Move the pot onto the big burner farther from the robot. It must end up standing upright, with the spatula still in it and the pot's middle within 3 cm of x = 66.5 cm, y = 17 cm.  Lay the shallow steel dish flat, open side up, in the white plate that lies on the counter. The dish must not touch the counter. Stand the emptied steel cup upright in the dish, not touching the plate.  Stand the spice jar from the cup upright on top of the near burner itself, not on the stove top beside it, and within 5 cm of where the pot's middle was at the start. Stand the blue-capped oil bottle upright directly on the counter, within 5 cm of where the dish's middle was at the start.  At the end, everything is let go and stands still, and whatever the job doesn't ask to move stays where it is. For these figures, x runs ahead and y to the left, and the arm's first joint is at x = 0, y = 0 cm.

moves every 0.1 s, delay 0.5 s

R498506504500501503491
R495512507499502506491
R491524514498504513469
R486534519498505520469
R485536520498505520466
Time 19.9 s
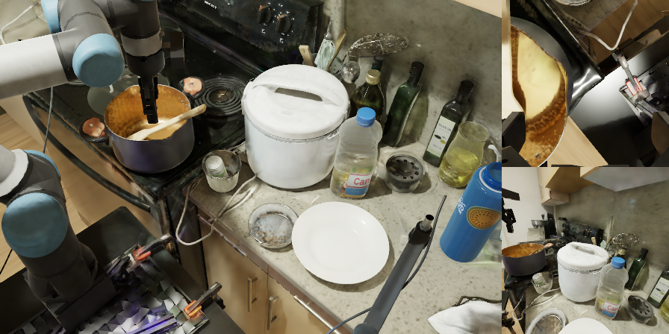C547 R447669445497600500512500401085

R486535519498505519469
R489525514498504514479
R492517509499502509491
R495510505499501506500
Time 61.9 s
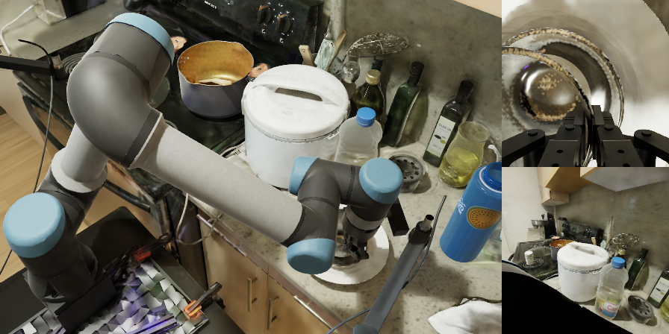C547 R557726391498599515512515402004

R499503500
R499502500
hold
hold
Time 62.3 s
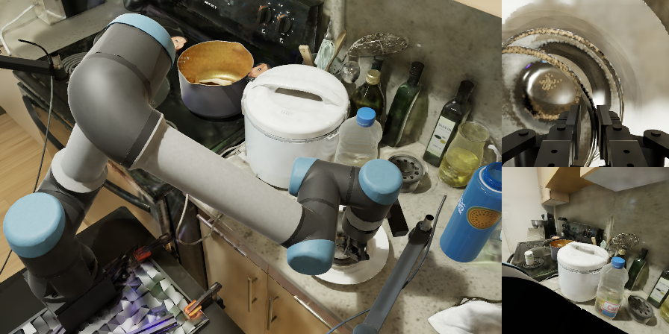C547 R557727391498599515512515402026

hold
hold
R500491499
R501483497
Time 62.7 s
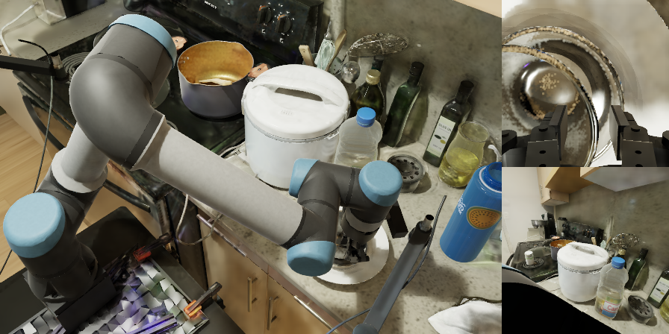C547 R556728391497599515512515402030

R501466496
R503451495
R504440506500499495508
R504433518501497490508
R505428537501494485513
R505424553502492481513
R505423566502490477515
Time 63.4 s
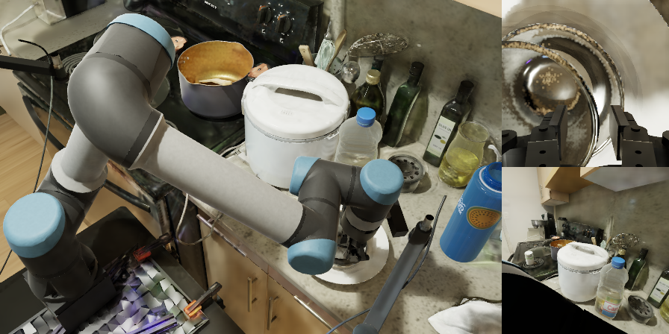C547 R556724391496599515512515402030

R504422574502488474512
R504423580502487471516
R503425584502485469515
R502425585502486469515
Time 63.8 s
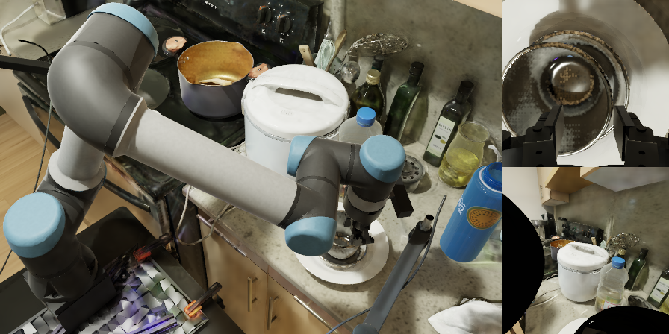C547 R557709396504599515516515402038

R502425585503486470513
R501429579503488474512
R501434573502489477509
R500445559502492483507
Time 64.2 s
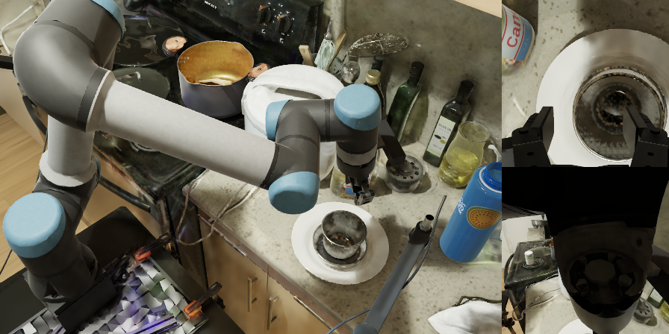C547 R558692413523596518528511405050

R500455547501494487505
R500467532501496491500
R500477520501498494500
R500484511501499496500
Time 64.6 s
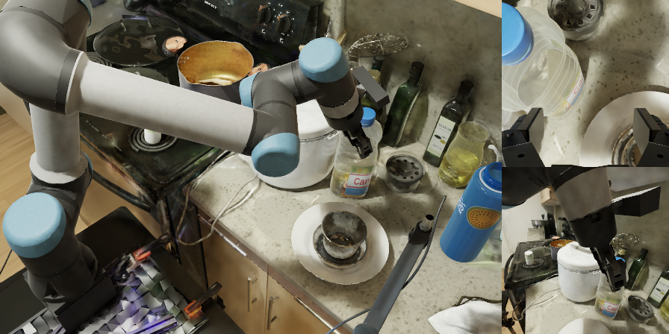C547 R559675433542588523540504409063

R500488506500499497500
R500491503
R501492502
R501493502
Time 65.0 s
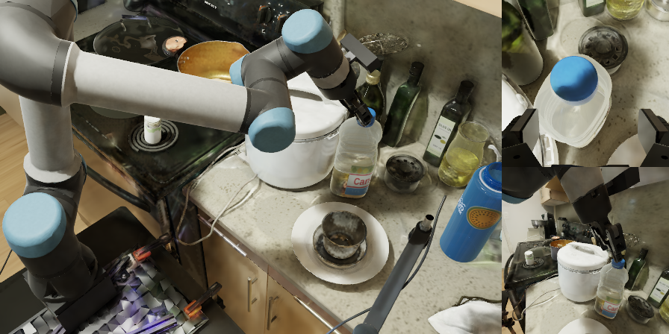C547 R560667443549584526545501411068

R501495501
R500497501
hold
hold
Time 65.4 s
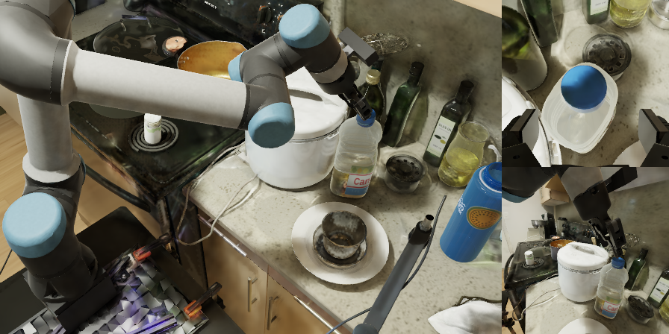C547 R560665444550583526545501411068

hold
hold
hold
hold
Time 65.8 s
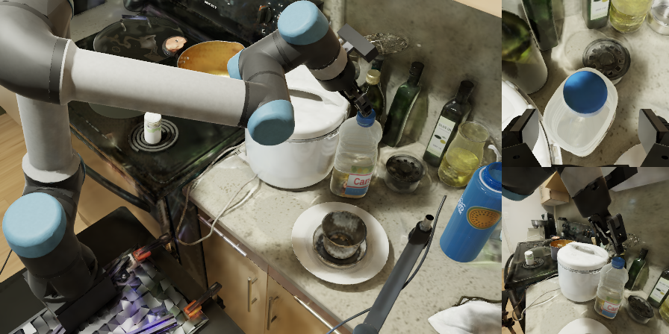C547 R560664445551582526546500411068

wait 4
R501502499500495501500
R503502499500491501500
R506503498501480500500
R509504498501471500500
R513505497501460500500
R515506496501451500500
R517506496501445500500
R518506495501441499500
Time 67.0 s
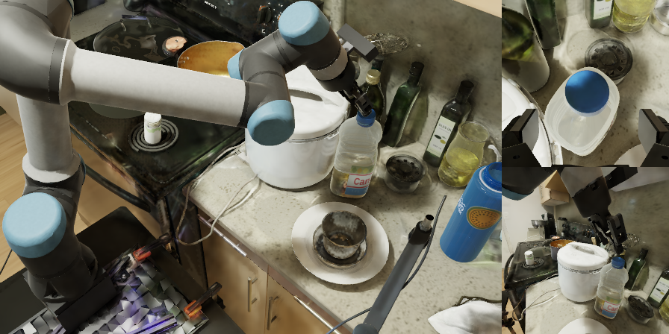C547 R560664445548582530552500415068

R518507495501440499500
R517507495502440499500
R514508496502445500500
R511507497502451500500
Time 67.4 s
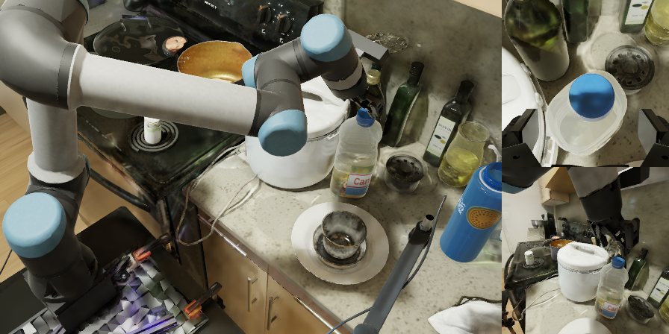C547 R562666444536583543577501436068

R508514504502464500500
R506521509501476500500
R504529516501487500500
R501534521501493500500
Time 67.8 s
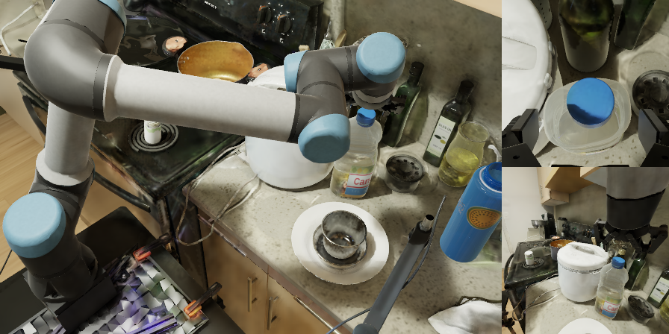C547 R566667444510583555598500481068

R500532521500497500500
R499529519
R499522514
R500516510
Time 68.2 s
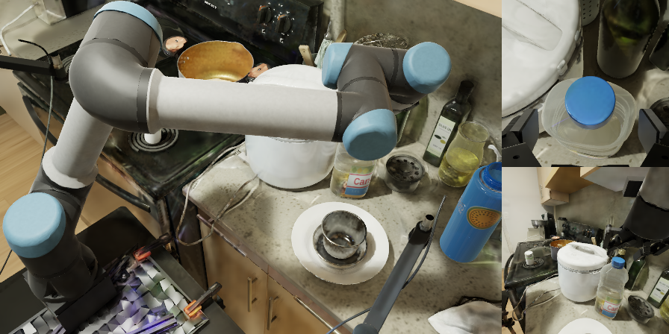C547 R568671445494582557600501510068

R500511506
R500507504
R500505502500500500460
R500504502500500500460
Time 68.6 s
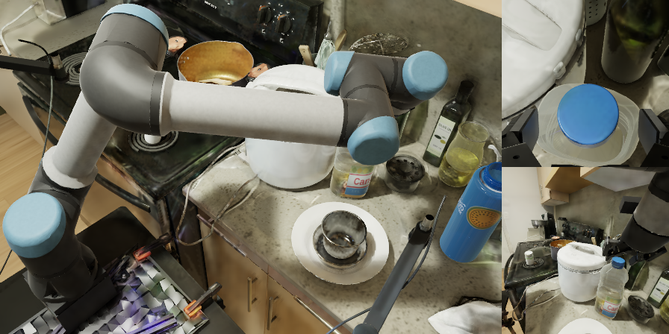C547 R568678450493582557599500512068

R501503501500500500460
R501503501
R501502501500500500460
R500501501500500500460
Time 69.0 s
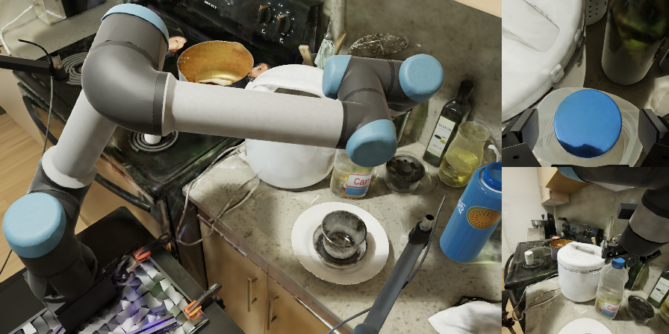C547 R568680451493582557599500512068

R502496500500500501460
R504491500500500501460
R507480500500500501460
R511469500
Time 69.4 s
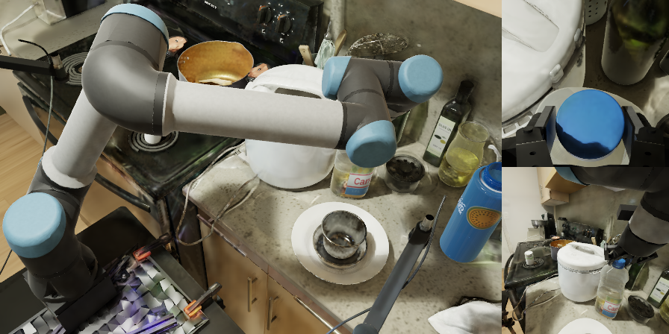C547 R568680451493582557599500512043

R513460500
R515454501
R514457500
R512462501
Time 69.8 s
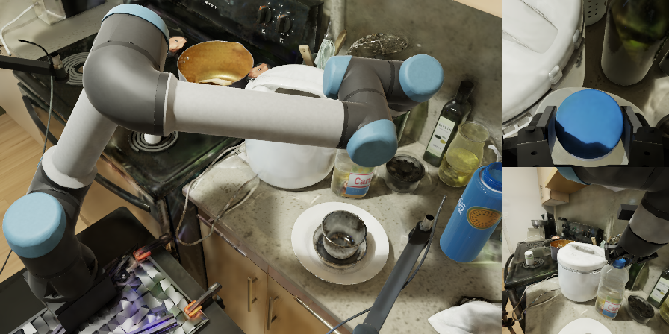C547 R568679451492582557599501512042

R508472500
R505481500
R503488500
R502492500
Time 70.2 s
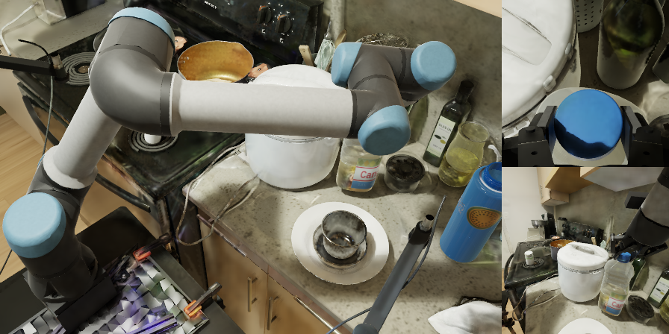C547 R571671451492582557599501512042

R501494500
R500495500
R500496500
R500498500
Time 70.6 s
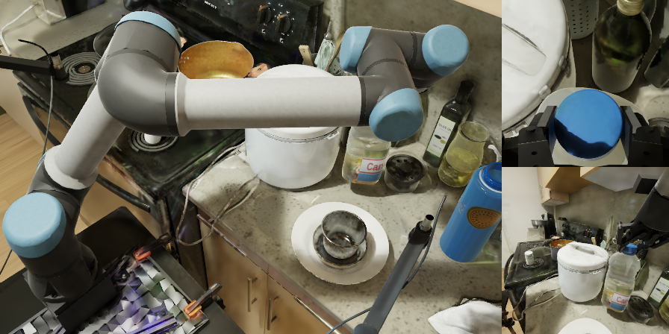C547 R573666451492582557599501512041

hold
hold
hold
R501497493
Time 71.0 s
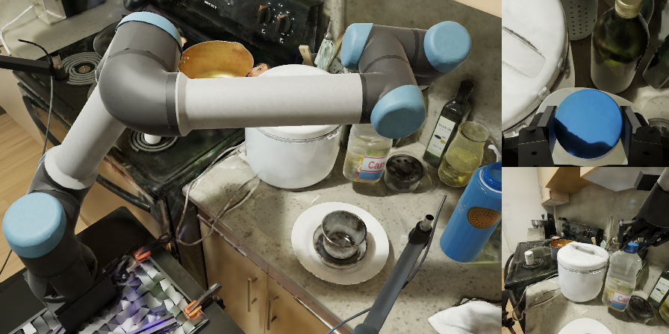C547 R574664451492582557599501512041

R501495486
R500490472
R499485460
R487479448
R476474440
R456472442
R439473446
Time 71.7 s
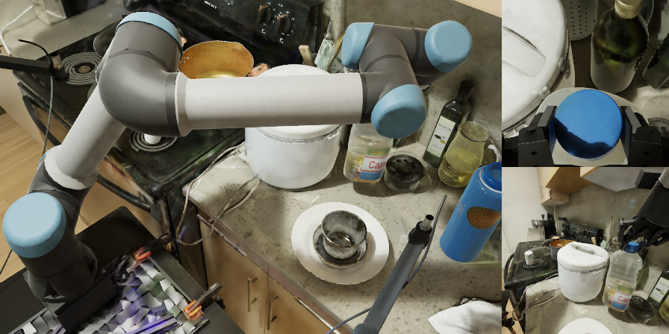C547 R574664449492582557599501512041

R424476457
R413479467501500500490
R406485474
R403491478
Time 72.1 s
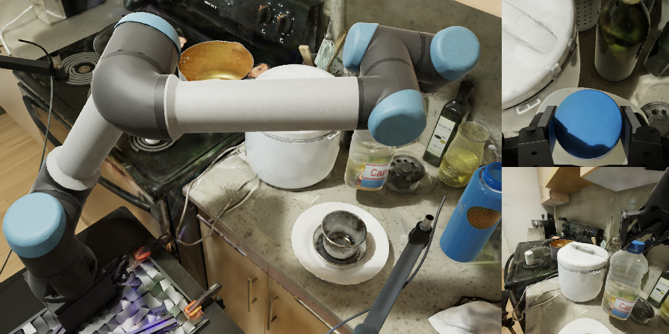C547 R569658436492582557599501512041

R402501479
R402509479
R409522479
R416532479500500501490
